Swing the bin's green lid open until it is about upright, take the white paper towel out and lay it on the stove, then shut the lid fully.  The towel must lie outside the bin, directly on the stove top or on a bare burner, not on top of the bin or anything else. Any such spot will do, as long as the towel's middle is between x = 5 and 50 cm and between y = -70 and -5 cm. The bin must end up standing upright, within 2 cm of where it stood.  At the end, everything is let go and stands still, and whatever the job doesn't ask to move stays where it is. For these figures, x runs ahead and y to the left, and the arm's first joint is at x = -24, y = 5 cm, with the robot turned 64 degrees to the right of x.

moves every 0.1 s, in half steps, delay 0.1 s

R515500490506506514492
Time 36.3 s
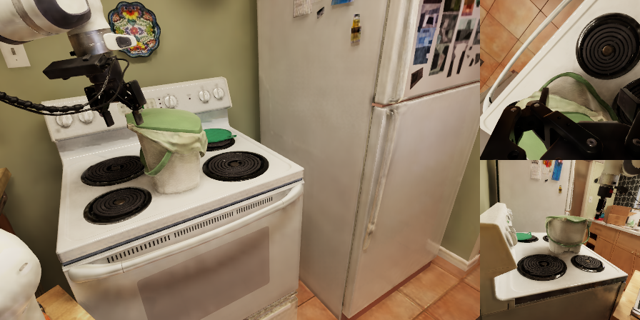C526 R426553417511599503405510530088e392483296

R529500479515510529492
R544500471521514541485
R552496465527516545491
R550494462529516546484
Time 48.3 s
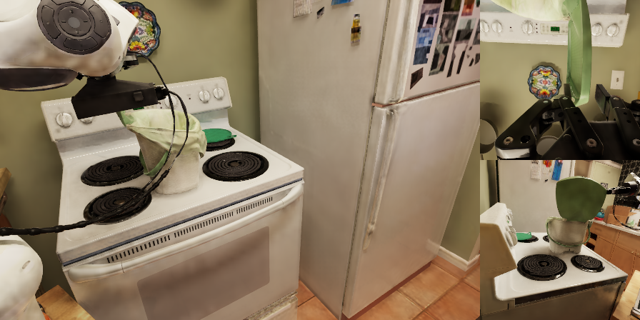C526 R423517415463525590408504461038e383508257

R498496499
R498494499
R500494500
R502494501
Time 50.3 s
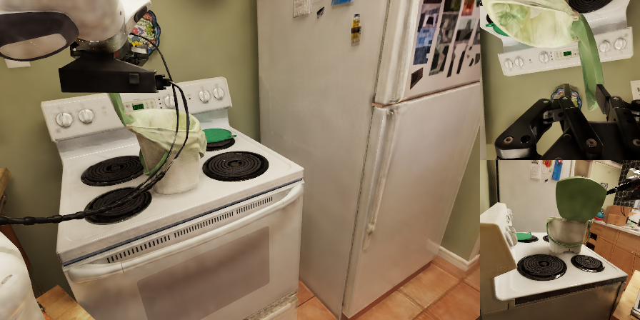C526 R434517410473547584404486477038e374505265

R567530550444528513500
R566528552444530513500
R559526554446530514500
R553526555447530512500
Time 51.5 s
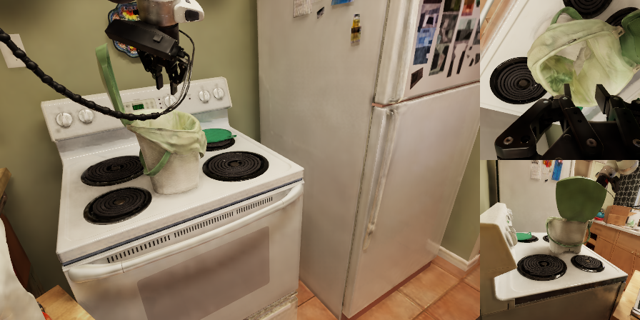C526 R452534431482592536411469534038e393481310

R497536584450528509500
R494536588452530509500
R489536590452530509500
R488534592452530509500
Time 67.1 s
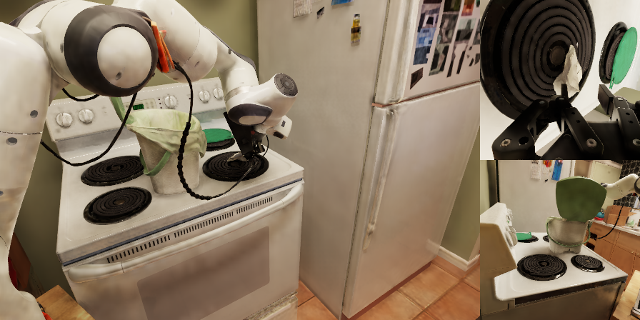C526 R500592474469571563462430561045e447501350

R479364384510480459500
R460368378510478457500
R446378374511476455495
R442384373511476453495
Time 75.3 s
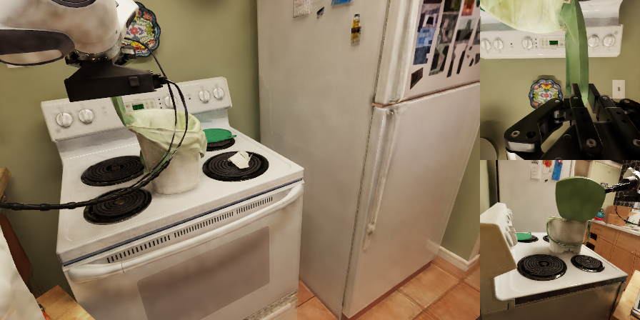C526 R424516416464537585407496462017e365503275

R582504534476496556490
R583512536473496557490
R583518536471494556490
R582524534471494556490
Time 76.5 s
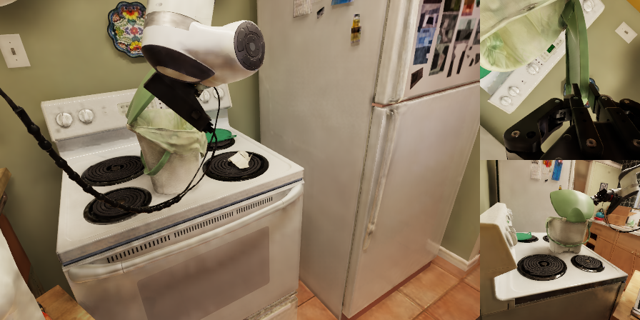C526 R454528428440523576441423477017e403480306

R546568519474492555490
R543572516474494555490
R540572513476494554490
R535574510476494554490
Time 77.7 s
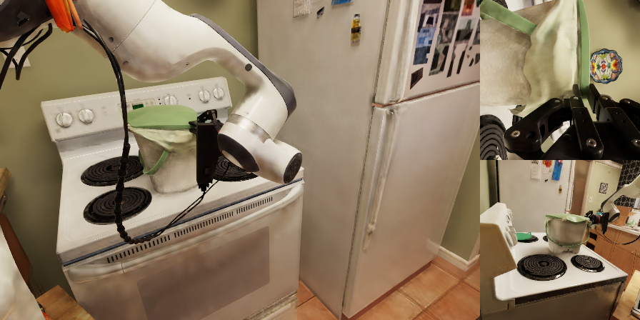C526 R464561435431495572514401507017e433488336

R510506486496496515521
R508496486497496510521
R509488484500496508512
R509484484500496506500
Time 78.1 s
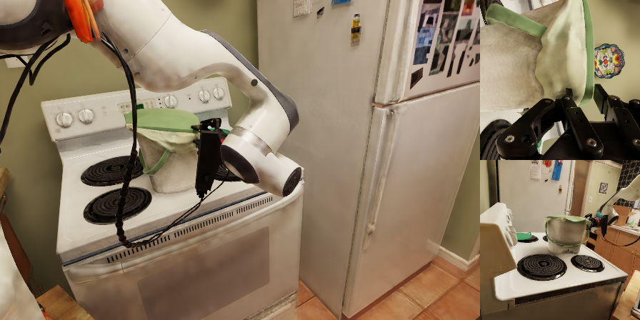C526 R464566435431493572520403510036e436490339

R509484484500496506500
R508486486498496506500
R506492487
R503498490
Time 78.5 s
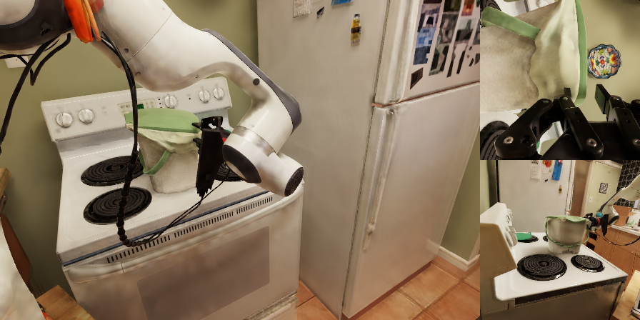C526 R465563434431491572522403510038e436490339

R498502493
R497504497
R496504501
R506502493
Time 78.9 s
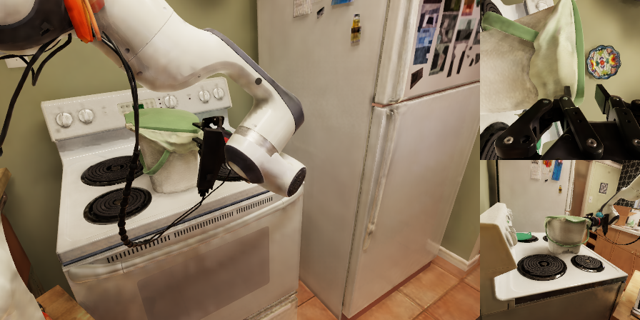C526 R465563433430491571523403511038e437490338

R515502485
R537504465500504500500
R554504449502506501500
R551504454502506501500
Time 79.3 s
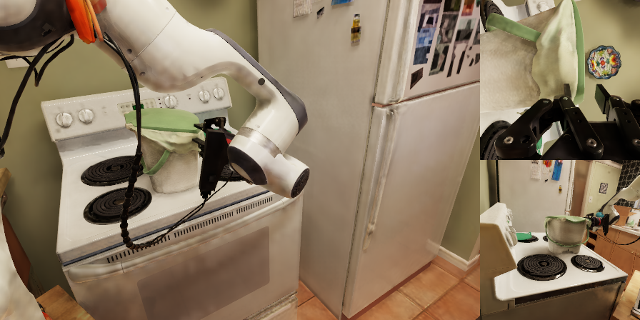C526 R468564431430492571523403511038e438490338

R553500461502520499506
R549496472501532498506
R534494483502530499500
R530490488503538497505
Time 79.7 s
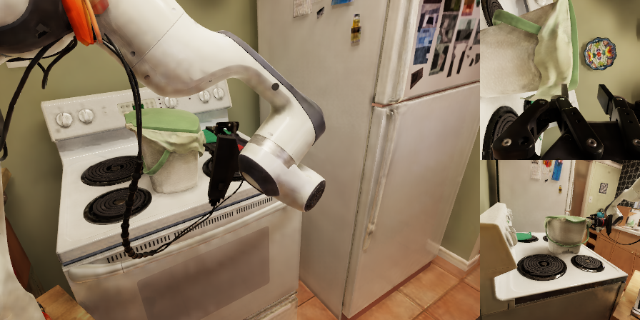C526 R476564424435491576525404510044e440490336

R527486493501540496505
R525484493502542494500
R515484492502534494500
R511486491501530496505
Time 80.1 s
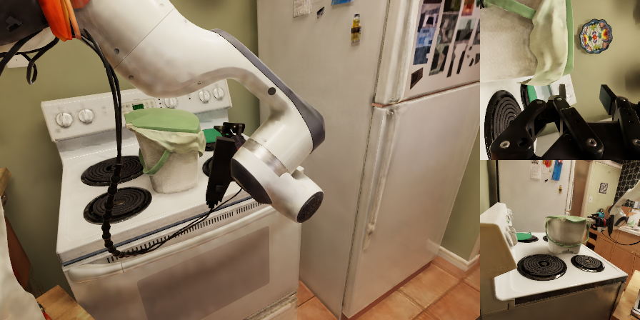C526 R481564423446491584526404507049e437488333

R511488491501530496505
R515490492501532496500
R517490492501532496500
R515490490501532496500
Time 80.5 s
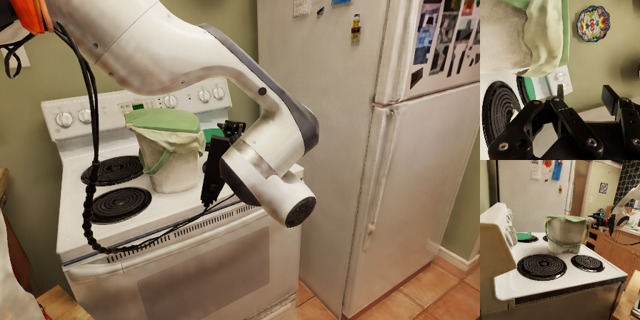C526 R483563422455491589527404504054e433486330

R512490489502528494500
R505492491502522494500
R502494492501516496500
R502496494501514496500
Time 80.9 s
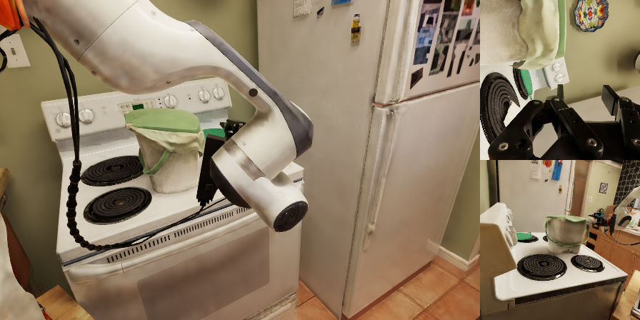C526 R485562421461491592527404502054e431485327

R501498496501512496500
R501498496501512496500
R499498496501510496500
R497496497501506498500
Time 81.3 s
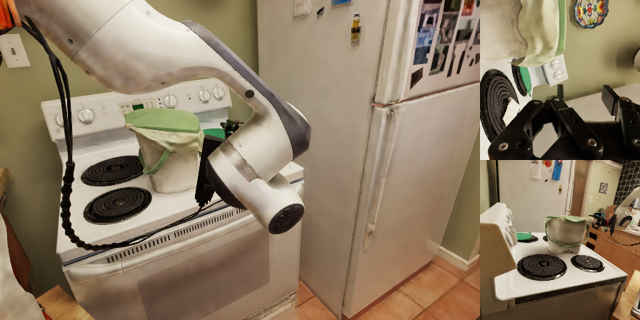C526 R486562421465491593526403501054e429484326

R496496499
hold
hold
R501504504
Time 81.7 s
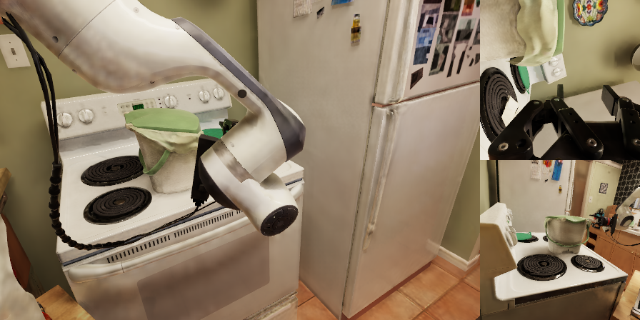C526 R485561420467491594525403500054e427483325

R501504504
R503504503
R503504503
R504504501
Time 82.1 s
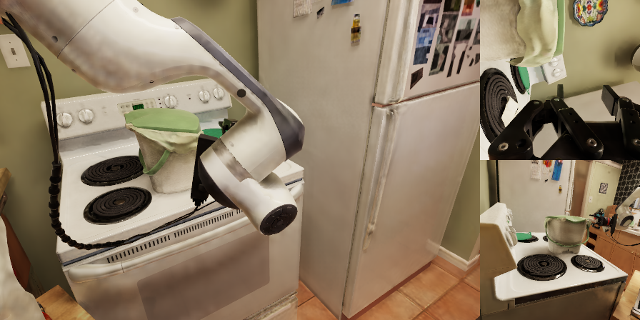C526 R485561420467491594525403500054e427483325

R504504501
R503504503
R503504503
R503504503
R503502503
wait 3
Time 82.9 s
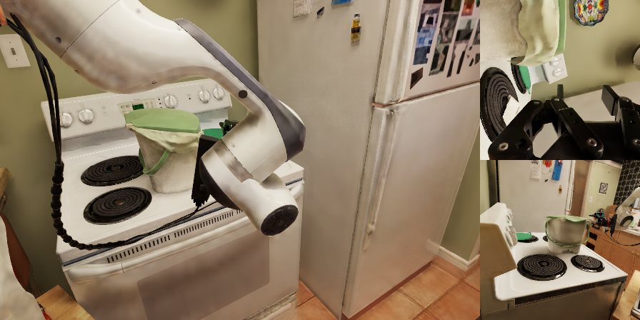C526 R485562421467492594525403500054e428483325

hold
hold
hold
hold
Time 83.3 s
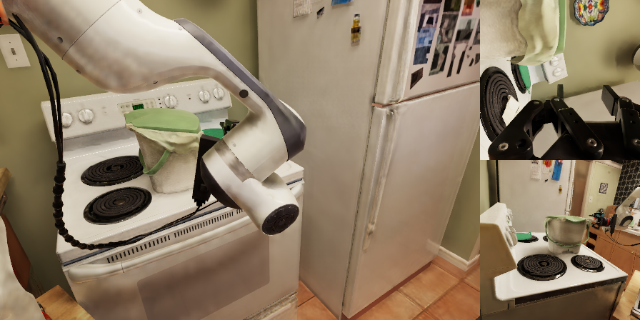C526 R485562421466492594525403500054e428484325

done
